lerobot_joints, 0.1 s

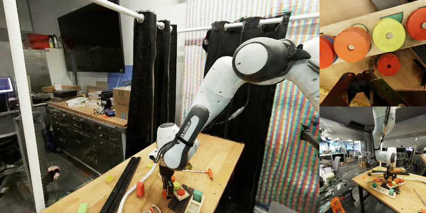R joints -10 40 12 -118 -17 156 -45, 569 30 22, -1 0 -100, -87 50 1, 55. Camera 136 468 606, 71 -65 -25, -68 -74 -1
{"j1.pos": -10.2, "j2.pos": 39.6, "j3.pos": 11.7, "j4.pos": -118.3, "j5.pos": -17.4, "j6.pos": 155.8, "j7.pos": -45.4, "grip.pos": 67}

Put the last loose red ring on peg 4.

{"j1.pos": -9.9, "j2.pos": 41.1, "j3.pos": 11.4, "j4.pos": -117.1, "j5.pos": -17.8, "j6.pos": 156.6, "j7.pos": -45.2, "grip.pos": 68}
